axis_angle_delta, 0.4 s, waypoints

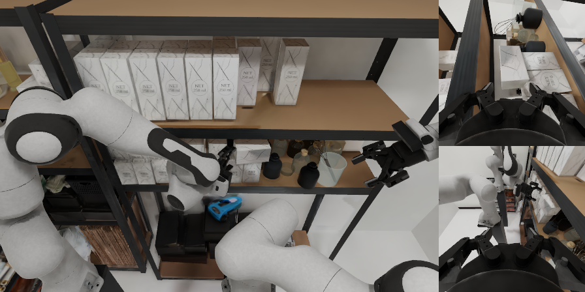R 180 -621 321, -1 77 -64, 100 0 -1, 85. L 392 -247 173, 80 -57 -18, -13 12 -98, 85. Camera -326 -200 869, 75 1 -66, 1 -100 0

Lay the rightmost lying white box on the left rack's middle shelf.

right position: 0.0 0.0 0.0; rotation: -0.46 -0.84 0.30 0.3
left position: 1.5 -1.9 -1.7; rotation: -0.26 0.86 -0.43 1.8
